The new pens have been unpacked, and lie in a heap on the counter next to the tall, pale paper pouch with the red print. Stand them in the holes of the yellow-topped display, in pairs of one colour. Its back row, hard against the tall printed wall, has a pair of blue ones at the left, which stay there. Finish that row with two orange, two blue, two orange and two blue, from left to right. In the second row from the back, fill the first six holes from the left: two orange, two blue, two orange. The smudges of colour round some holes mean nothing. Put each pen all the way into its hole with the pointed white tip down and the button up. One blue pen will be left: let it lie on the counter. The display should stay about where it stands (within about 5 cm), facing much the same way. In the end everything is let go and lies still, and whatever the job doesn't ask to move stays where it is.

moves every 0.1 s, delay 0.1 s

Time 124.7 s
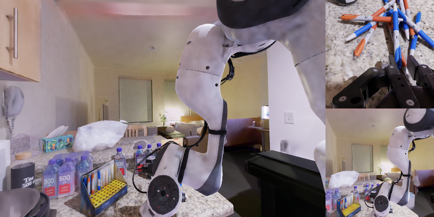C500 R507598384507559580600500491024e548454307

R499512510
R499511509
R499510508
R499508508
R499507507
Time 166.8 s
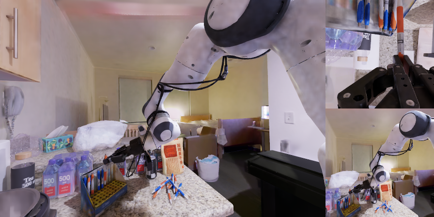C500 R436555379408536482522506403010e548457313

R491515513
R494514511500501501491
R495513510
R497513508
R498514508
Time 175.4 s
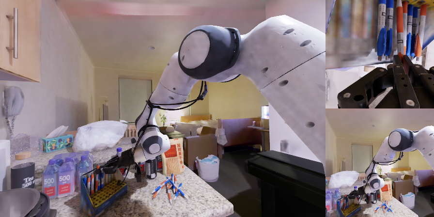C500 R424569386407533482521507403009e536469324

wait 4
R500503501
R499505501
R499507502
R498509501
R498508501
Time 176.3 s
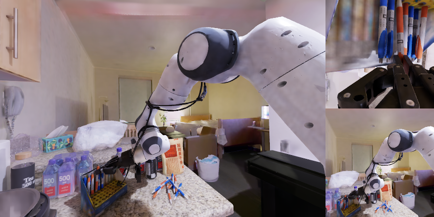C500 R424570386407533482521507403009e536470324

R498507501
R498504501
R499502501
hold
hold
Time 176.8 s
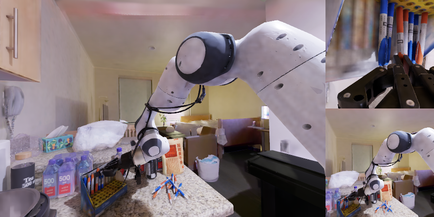C500 R424572386407533482522507403009e535471325

hold
hold
hold
R500500500500500500514
R500500500500500500508
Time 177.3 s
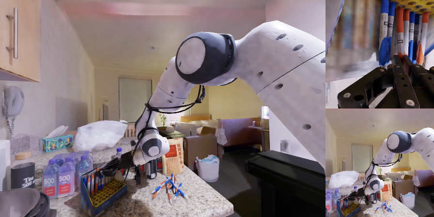C500 R424572387407533482521507403009e535471325

R500500500500500500507
hold
hold
hold
hold
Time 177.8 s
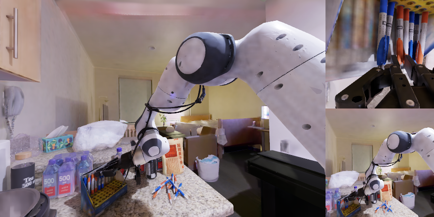C500 R424572387407533482521507403017e535471325

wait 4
R502496500
R504491500
R510483502500501499500
R517476502499501498500
R532469504497505492507
R547465503495508487507
R556467502495510483505
R560469498495511483500
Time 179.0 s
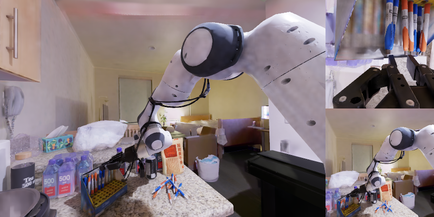C500 R427566390408535485518505402024e538468324

R560474494495512483500
R560479492494512483500
R559482491494513483500
R558483492495513484500
R544487491496510488500
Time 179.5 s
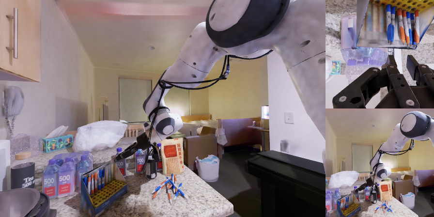C500 R447557395415553496503498400024e551455313

R544488492496511487500
R547489494495512485500
R545490495495512486500
R548488496494514484500
R552489498493516482500
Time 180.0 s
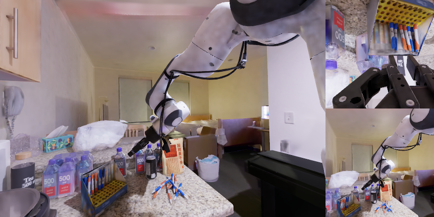C500 R461553396425566504490494401024e560450306

R552491499492518480500
R550492500492519480500
R547494500492519480500
R545496502492520480500
R543498504492520480500
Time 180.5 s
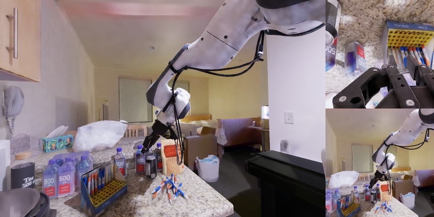C500 R478552398446584509469490406024e567448302

R541499504492520480500
R538501504492519480500
R536500505493519480500
R533500507494519480500
R530502509494520479500
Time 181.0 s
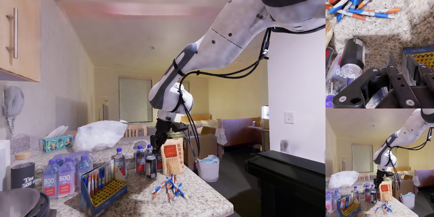C500 R492554401472596510446493416024e568447301

R528505511495520478500
R526509513496519477500
R525514514497519477500
R523517515497519477500
R521523515497518476500
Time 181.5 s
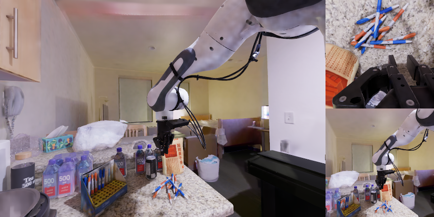C500 R503557402500600505429504430024e564449305

R518528516497517475500
R512535515496515476500
R506540514496513478500
R502538514496511480500
R499533513497509483500
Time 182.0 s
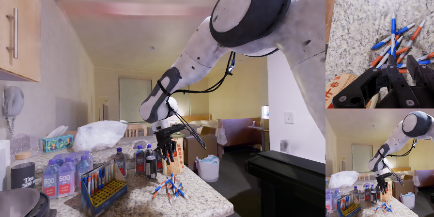C500 R509569405525597496421518442024e554455315

R498526512498507486500
R497519510499505488500
R497513509500504490500
R497508507501504491500
R497505506501503492500
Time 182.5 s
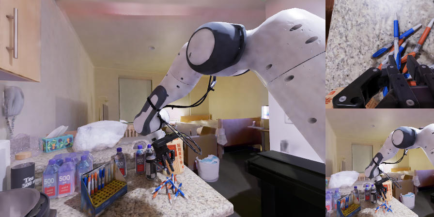C500 R510582406538592487420525446024e542465325

R497503506502503493500
R497503505502503493500
R498503505502503494500
R498503504502503494500
R498500504502502494500
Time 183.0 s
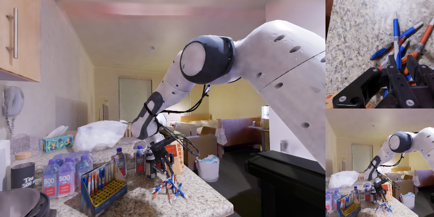C500 R510586407542589484420528447024e539470328

R498497504502502495500
R498495504503502496500
R498493503503501497500
R498493503503501497500
R498492502503501497500
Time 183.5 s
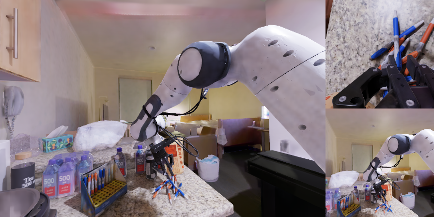C500 R510588408544588483420530447024e537472329

R499493502503501497500
R500496502502501498500
R501498501
R502499501
R502500501
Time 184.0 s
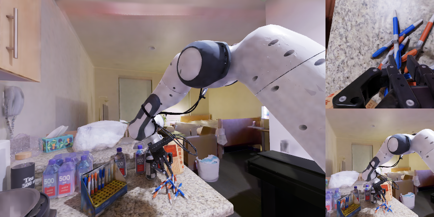C500 R509587408546588484420532449024e537472329

R502500501
hold
hold
hold
hold
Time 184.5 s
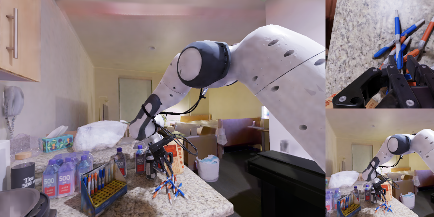C500 R509587408546587485420533449024e537472329

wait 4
R501509500501499501500
R502515501
R503519502502499502500
R503521503503499502500
R503519503502499502500
R503516503502499502500
R502512503502499502500
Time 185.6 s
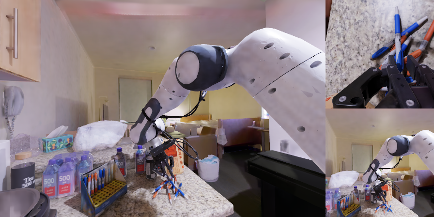C500 R510592408546587485421533449024e536474330

R501511504502499502500
R501511504
R501510503
R502509503
R502509503
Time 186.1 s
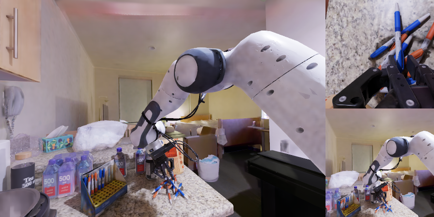C500 R511595409546587486421533449024e535475330

R501507503
R501505503
R501504503
R501503503
R500503503
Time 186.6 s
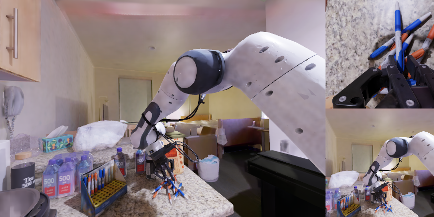C500 R511596409546587486421534449024e535475331

R501503501
hold
hold
R500498498
R499498498
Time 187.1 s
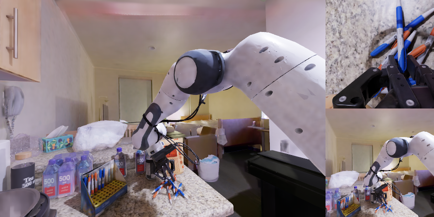C500 R511598410545588487421533449024e535475331

R499497498
R499497498
R500498498
R500499498
hold
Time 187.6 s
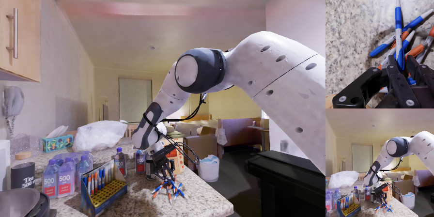C500 R511597410545588487421533448024e536475331

hold
hold
hold
R500501501500500500477
R500501501500500500477
R500501501500500500480
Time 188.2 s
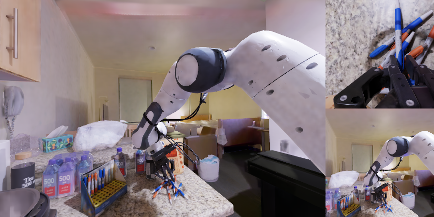C500 R511597409545588487421533449016e536474331

R500500501500500500488
R499496501500500500489
R499491500500500500489
R498481500
R498472499
R494459495500499502490
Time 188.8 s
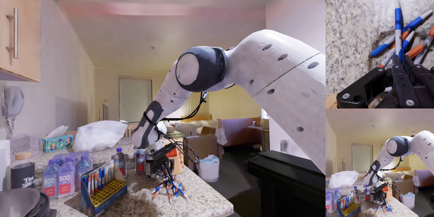C500 R511595410544589488420533449012e537473330

R490449491499498504490
R480441485499494509490
R472437479499491513490
R464437473499488517490
R459439469500486520490
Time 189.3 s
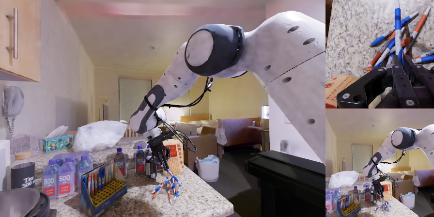C500 R503577409536593493420527446012e542465324

R456443468501485522490
R455446469502484523490
R470465476500488517490
R485482483499492510490
R495497491498496505490
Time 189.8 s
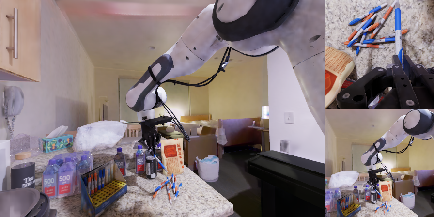C500 R488556401515599501426512434012e553454312

R497505495497498503490
R497507497497498503490
R496505498497498503490
R497503500498499502490
R498501501
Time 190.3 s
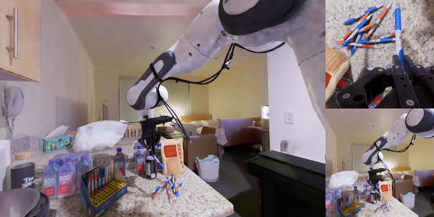C500 R487556399512599500427509432012e555453311

R499501502
R499501502
R498501502
R498501501
R498500501
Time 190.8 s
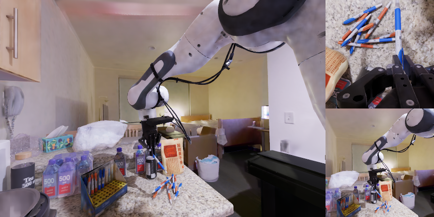C500 R487556399511599499427507432012e555453311

R498500501
R498499501
R498499501
R498499501
hold
hold
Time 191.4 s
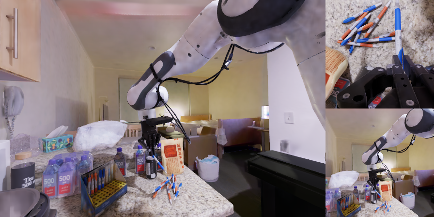C500 R487556399511599500427507432012e554453311

hold
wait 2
R492499498499495506490
R482498498497490513490
R475497498497486519490
R475497499497484521490
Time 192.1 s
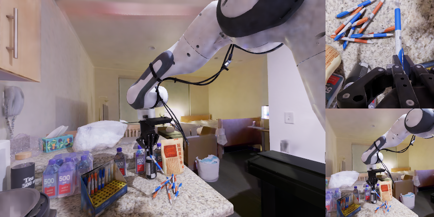C500 R484556399506600498429503429012e554453311

R477497499499484522490
R478497497500484523490
R479497495503484523490
R481495494504485523490
R483494492507485523490
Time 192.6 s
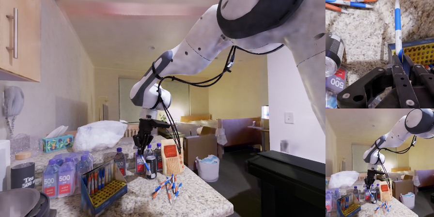C500 R471555400476597493449481416012e555453312

R485493491508486524490
R487493491511487523490
R489493491512489523490
R489494491514490522490
R490496491515491521490
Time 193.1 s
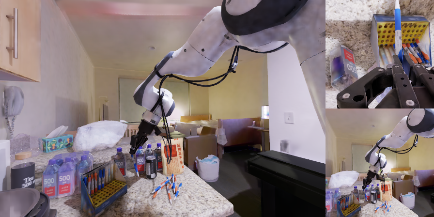C500 R460553399447585495471476407012e557453311

R490498493517492520490
R489501495518493520490
R484504500520495519490
R480508506520497518490
R478513511518499514490
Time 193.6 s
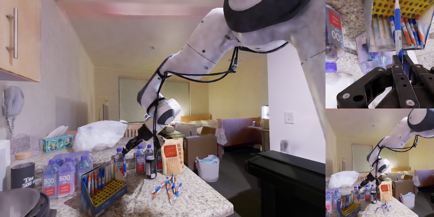C500 R451552397424564504485488402012e556453311

R479516514515500509490
R480515517513501506490
R487510515509501504490
R489510514506501502490
R492509512505501500490
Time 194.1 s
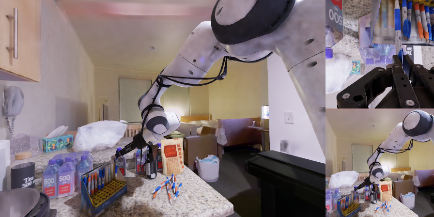C500 R443556400416552512487500401012e552456316

R493508511504501500490
R495508509503501500490
R496508508502501499490
R497508507
R497508506
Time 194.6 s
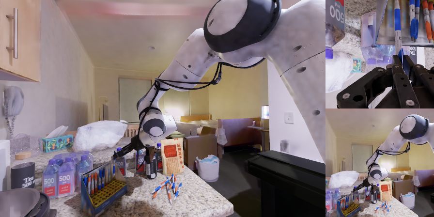C500 R438558403414550513487502401012e549459319

R497508506502502498490
R498508505502502498490
R500506504502501498490
R502505503
R503504503
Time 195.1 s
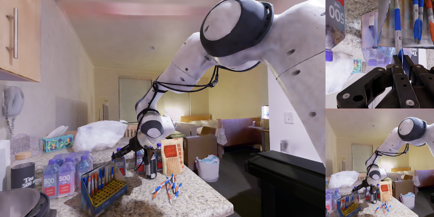C500 R436559404414550513486503401012e548460321

R504503502
R504503502
R504503501
R503502500
R503501500
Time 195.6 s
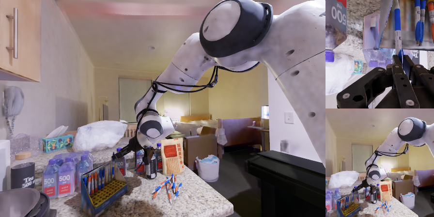C500 R436560404415551514486504401012e547461321

R502501500
R502501500
hold
hold
hold
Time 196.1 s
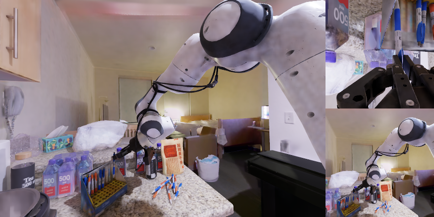C500 R437560405415551515486504401012e548461322

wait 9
R496501499
R493502499
R491503499
R491506500
R491508502
R491510503
R490510504
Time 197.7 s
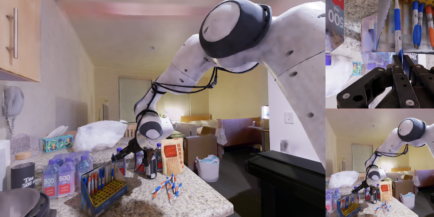C500 R436562403415552513487504401012e547461322

R490506505
R491503505
R492501506
R492499505
R492499505
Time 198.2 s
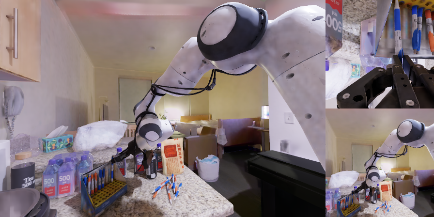C500 R436564403416552513487504401012e546462323

R492500505
R494501505
R496502504
R498501503
R500500502
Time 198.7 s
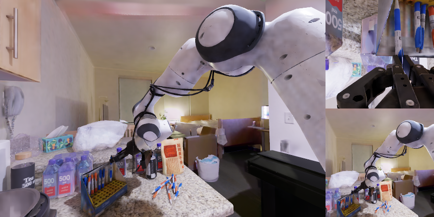C500 R433564404415551514486504401012e545463323

hold
hold
hold
hold
hold
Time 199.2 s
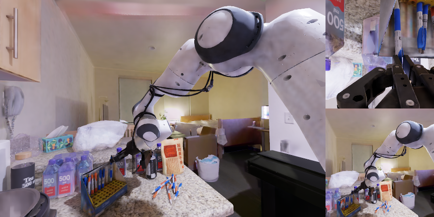C500 R433564404415551515486504401012e545463324

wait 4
R501501499
R501502499
R501503499
R501504499
R501506499
R501508499
R501509498
R501510498
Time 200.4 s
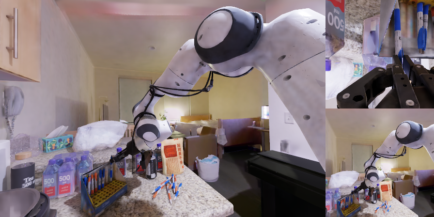C500 R433565405415551515485505401012e545463324

R500508498
R500507499
R500505499
R500504499
R500504499
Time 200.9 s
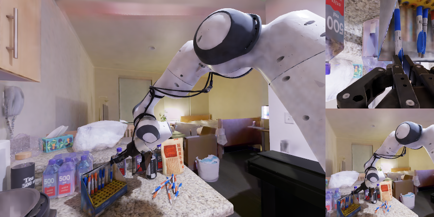C500 R434566404415551515485505401012e545464324

R500503499
R500503499
R500502499
hold
hold
hold
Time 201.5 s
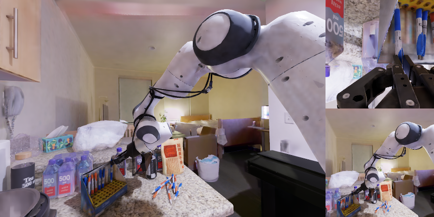C500 R434567404416552515486505401012e544464324

hold
R499504500
R498507500
R498508500
R498509501
R498509502
R498509502
R498509503
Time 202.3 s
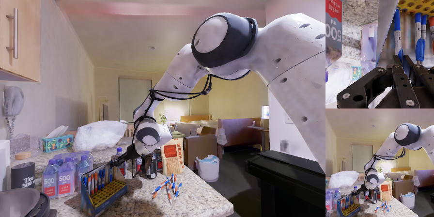C500 R434570404415551514486504401012e544465325

R497509503
R497507503
R497504503
R497502503
R497500503
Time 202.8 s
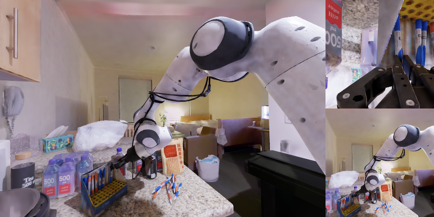C500 R434573404416552514486504401012e543466326

R497499503
R497499503
R497499502
R498500501
hold
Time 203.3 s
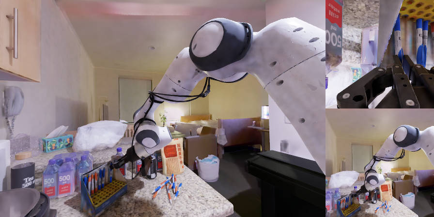C500 R433572404415551514486505401012e543467327

hold
hold
hold
R500500500500501500514
R500500500500500500505
R501500500500500500505
